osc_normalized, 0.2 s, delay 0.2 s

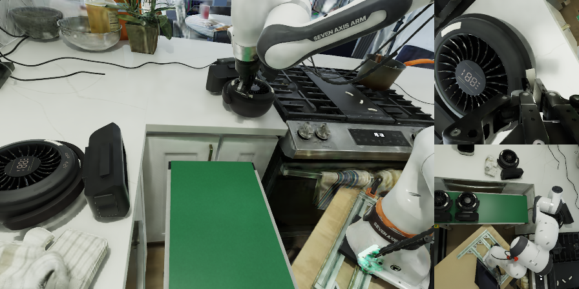R 541 -2 132, 7 -42 -90, -24 87 -42, 11. Camera 180 637 486, 44 -64 -63, -74 -66 15

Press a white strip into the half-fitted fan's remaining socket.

[0.002, -0.001, 0.001, -0.011, 0.002, -0.001, 1.00]
